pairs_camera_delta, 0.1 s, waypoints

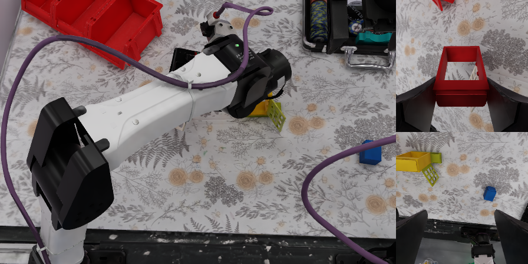R 250 -138 513, 0 6 100, 100 -5 0, 90. L -34 -78 659, -48 -34 81, 85 4 52, 64. Camera 705, -8 -37 -92

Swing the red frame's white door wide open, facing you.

R: position x=+0 y=+0 z=+0 rotation rx=+0.3 ry=-0.1 rz=+0.0 grip=+1 | L: position x=+6 y=-12 z=+4 rotation rx=-9.2 ry=+11.0 rz=-0.6 grip=-3
